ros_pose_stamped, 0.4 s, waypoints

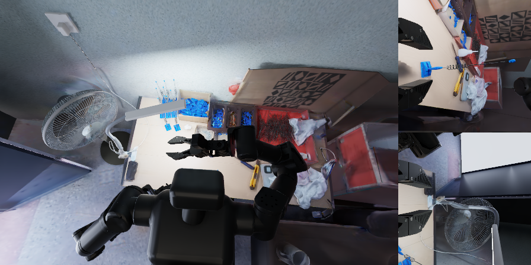R 259 126 302, 3 89 -46, 100 -4 -1, 45. L 155 -47 66, 38 -86 -33, -92 -40 0, 60. Camera 37 -10 1157, 34 1 -94, 6 -100 1
right_pose: {position: {x: 0.2588, y: 0.1264, z: 0.3018}, orientation: {x: -0.618, y: -0.590, z: -0.371, w: 0.364}}
right_gripper: {position: 0.0446}
left_pose: {position: {x: 0.1549, y: -0.0472, z: 0.0661}, orientation: {x: 0.682, y: -0.450, z: 0.483, w: 0.315}}
left_gripper: {position: 0.0597}

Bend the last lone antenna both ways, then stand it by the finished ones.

right_pose: {position: {x: 0.2580, y: 0.1265, z: 0.3016}, orientation: {x: -0.620, y: -0.588, z: -0.368, w: 0.366}}
right_gripper: {position: 0.0447}
left_pose: {position: {x: 0.1472, y: -0.0536, z: 0.0641}, orientation: {x: 0.678, y: -0.459, z: 0.475, w: 0.323}}
left_gripper: {position: 0.0601}
